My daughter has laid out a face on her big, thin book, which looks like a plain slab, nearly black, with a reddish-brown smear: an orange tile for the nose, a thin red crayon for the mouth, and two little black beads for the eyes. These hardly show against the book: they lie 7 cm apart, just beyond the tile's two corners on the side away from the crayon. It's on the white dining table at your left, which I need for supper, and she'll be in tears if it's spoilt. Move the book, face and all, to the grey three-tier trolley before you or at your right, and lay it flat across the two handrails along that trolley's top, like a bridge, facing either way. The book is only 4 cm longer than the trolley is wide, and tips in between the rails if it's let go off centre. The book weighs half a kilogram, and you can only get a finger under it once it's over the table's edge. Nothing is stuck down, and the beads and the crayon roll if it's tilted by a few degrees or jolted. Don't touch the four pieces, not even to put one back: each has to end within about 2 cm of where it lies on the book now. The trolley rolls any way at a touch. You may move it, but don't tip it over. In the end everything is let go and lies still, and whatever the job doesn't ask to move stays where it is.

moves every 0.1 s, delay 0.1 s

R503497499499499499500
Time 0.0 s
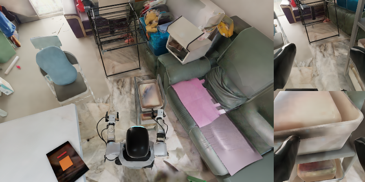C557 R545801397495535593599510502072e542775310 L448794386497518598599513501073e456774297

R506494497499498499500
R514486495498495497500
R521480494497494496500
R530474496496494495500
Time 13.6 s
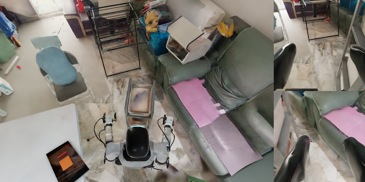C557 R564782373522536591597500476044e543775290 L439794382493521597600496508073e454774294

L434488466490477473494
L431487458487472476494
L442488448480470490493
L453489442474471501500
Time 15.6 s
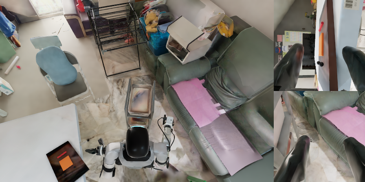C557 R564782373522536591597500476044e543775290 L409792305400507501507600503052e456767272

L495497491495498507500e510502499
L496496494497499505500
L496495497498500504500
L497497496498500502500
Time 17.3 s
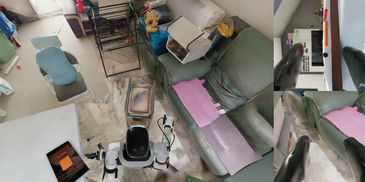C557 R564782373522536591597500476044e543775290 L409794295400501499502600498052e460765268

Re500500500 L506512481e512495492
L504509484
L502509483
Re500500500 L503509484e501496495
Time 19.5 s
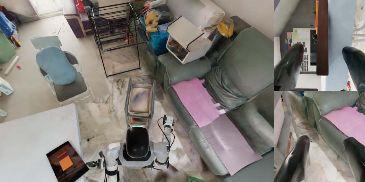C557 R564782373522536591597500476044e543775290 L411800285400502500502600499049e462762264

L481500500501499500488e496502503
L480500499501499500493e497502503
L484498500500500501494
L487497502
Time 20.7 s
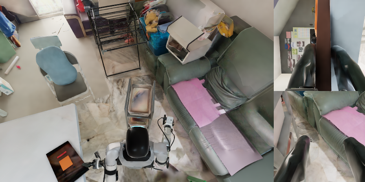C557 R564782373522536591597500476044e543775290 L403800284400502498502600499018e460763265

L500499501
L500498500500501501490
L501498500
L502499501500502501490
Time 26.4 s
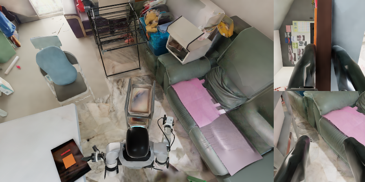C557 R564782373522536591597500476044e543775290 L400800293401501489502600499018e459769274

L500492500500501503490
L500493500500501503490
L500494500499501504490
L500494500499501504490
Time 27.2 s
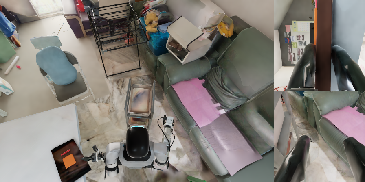C557 R564782373522536591597500476044e543775290 L400800293401502489502600500018e460769274

L499494501500501503490
L498495501
L498496501
L499498500
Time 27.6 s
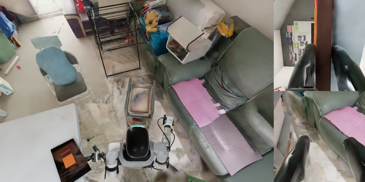C557 R564782373522536591597500476044e543775290 L400799293401500489500600499018e460769274

hold
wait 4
L499499500
L499499501498500499490
L498499502
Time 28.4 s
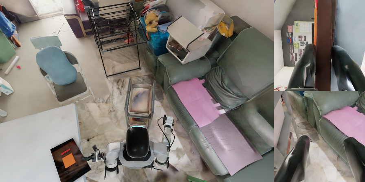C557 R564782373522536591597500476044e543775290 L400798294401499490499600499018e459769274

L498499504498502499490
L497498508498504499490
L495495513498506499490
L492492518498508499490
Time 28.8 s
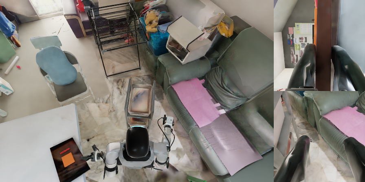C557 R564782373522536591597500476044e543775290 L398796296400499493499600497018e457768273

L491491522499509499490
L490488529499512499490
L489486535499514500490
L489482544500518500490
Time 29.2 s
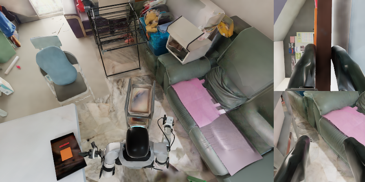C557 R564782373522536591597500476044e543775290 L393792304400499506498600496018e451766274

L490481549501519500490
L493480556502522500490
L496479560501523500490
L502479566502524500490
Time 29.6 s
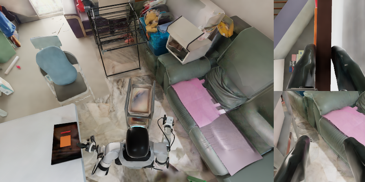C557 R564782373522536591597500476044e543775290 L389785322405497531496600496018e441763276

L507479569502525499490
L514481569502526499490
L518480569501526499490
L525482568501526499490
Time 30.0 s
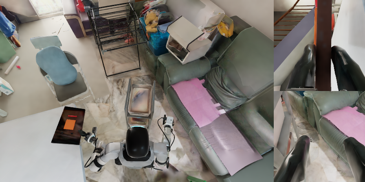C557 R564782373522536591597500476044e543775290 L392778345419498559496600499018e432759284

L530482567501526499490
L537483564501526499490
L541485562501526500490
L546485558501526500490
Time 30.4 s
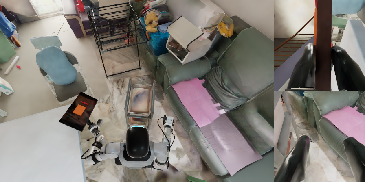C557 R564782373522536591597500476044e543775290 L404773368442499581498600500018e428756293

L550486555501526500490
L556487550501526500490
L559487547502526500490
L564488541502526500490
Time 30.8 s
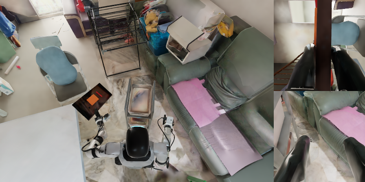C557 R564782373522536591597500476044e543775290 L423771385470500596498600500018e427755303

L567489537502527499490
L570490531502526499490
L573490526502526498490
L573490520502525497490
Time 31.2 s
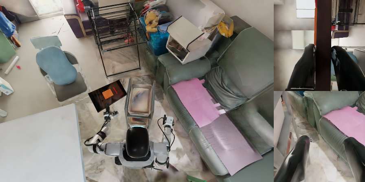C557 R564782373522536591597500476044e543775290 L446771395501501600499600499018e430756311

L572489515502525497490
L568488509502524497490
L565487505502522497490
L559487502501520497490
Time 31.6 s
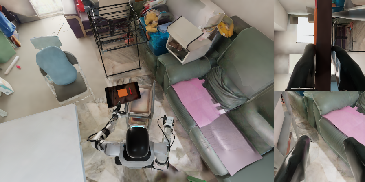C557 R564782373522536591597500476044e543775290 L469772398530502596501600498018e434757317

L554487500501518497490
L546486499502515498490
L540485499502512498490
L532483500503510498490
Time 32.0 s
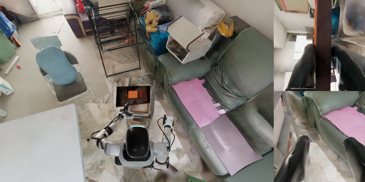C557 R564782373522536591597500476044e543775290 L485773395548504588500600495018e436758320

L526483500503508498490
L520483502504506499490
L516483503504504499490
L513482505504503499490
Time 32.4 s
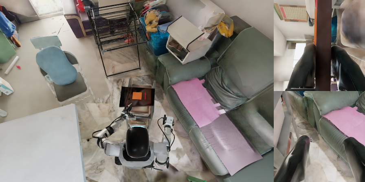C557 R564782373522536591597500476044e543775290 L489773394552505585498600496018e437758321

L511481505504502498490
L510481506504502497490
L509481506504502497490
L508481506503501497490
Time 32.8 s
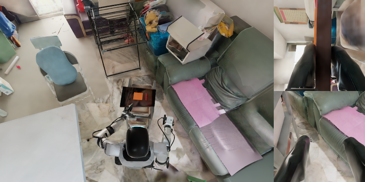C557 R564782373522536591597500476044e543775290 L490773394553505584497600496018e438758322

L507481507503501497490
L507481507503501496490
L505484505503501496490
L502490504501500497490
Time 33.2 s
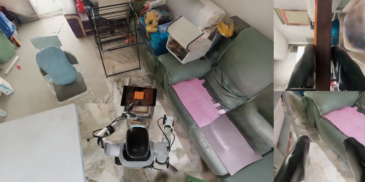C557 R564782373522536591597500476044e543775290 L492770395555502583498600498018e438758323

L500495503
L500498502
hold
hold
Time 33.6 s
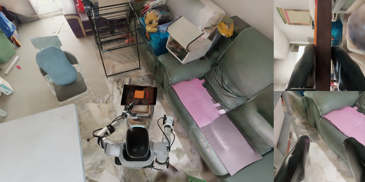C557 R564782373522536591597500476044e543775290 L492769396555502584500600498018e438758324

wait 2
L500502500
L500503500
L500507499
L501509498
L503514497501500500490
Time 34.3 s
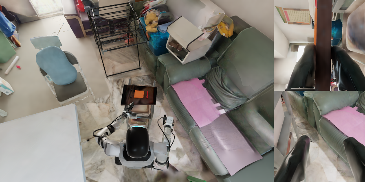C557 R564782373522536591597500476044e543775290 L492769396554501584500600499018e439758324

L503519496
L504522495501501501490
L503521495
L503519496
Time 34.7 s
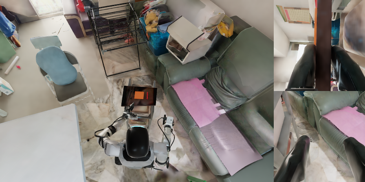C557 R564782373522536591597500476044e543775290 L493775396553500585501600500018e441760323

L503518496
L502515496
L502514495
L502512495
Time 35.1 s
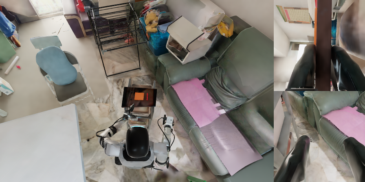C557 R564782373522536591597500476044e543775290 L493779396553500585501600500018e443761323

L503511495
L503509495
L503509495
L503508496
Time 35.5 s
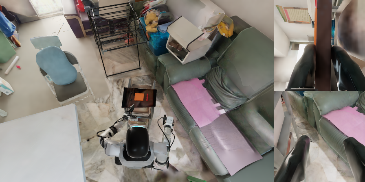C557 R564782373522536591597500476044e543775290 L493780396553499585501600500018e444762323

L503507496
L503506495
L503505495
L503504496
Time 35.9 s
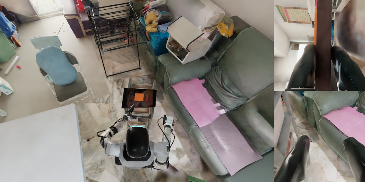C557 R564782373522536591597500476044e543775290 L493781395553499585501600500018e444762323

L502504496
L501503497
L501503498
L501503498
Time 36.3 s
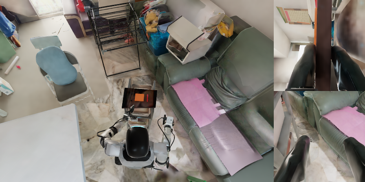C557 R564782373522536591597500476044e543775290 L493781395554499584500600501018e444762323

L501503499
L501503499
L500503499
L500502499
L500502499
L500502499
L500502499
L500502499
L500502499
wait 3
L500501500500500500528
L500501500500500500528
L499502501500499501523
L496503502500498502506
L496502502
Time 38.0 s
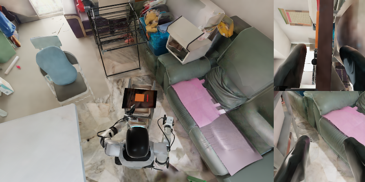C557 R564782373522536591597500476044e543775290 L494781394555498584502600501045e444762323

L497502502
L499501501
L498501498
L498499494
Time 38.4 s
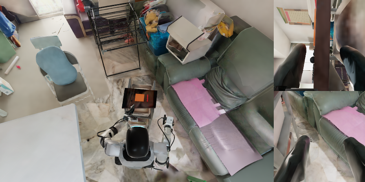C557 R564782373522536591597500476044e543775290 L493782394554499584500600501045e444762322

L497499487
L496498481
L495497474
L495496470
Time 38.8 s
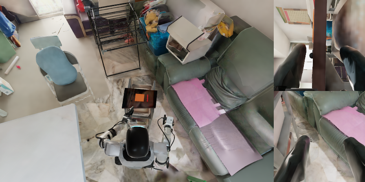C557 R564782373522536591597500476044e543775290 L491783388553500584500600500045e441763318

L496496471
L497495474
L498495482
L499496487
